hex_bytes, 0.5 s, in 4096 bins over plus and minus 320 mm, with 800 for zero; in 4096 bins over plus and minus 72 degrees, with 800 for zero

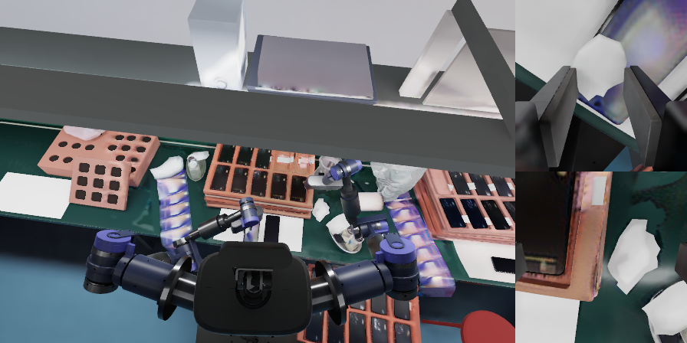R 321 1157 637, 1 95 31, 100 0 -2, 88. L -18 1296 476, 0 100 0, 87 0 49, 26. Camera 1371, 2 85 53, 100 -3 0

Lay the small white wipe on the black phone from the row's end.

8008008008008008000966D8A6B8167FC804801BF0
